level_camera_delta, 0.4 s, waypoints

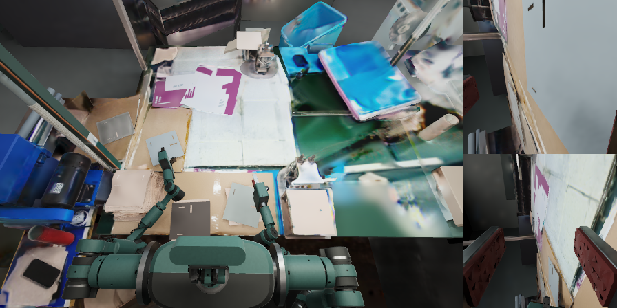R 139 1019 386, -21 22 95, 4 98 -21, 45. L -363 1129 572, -30 44 85, 14 90 -42, 86. Camera 1186, 2 89 46, 100 -2 0

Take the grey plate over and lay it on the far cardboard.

R500501500500500500501 L504500492490500496500
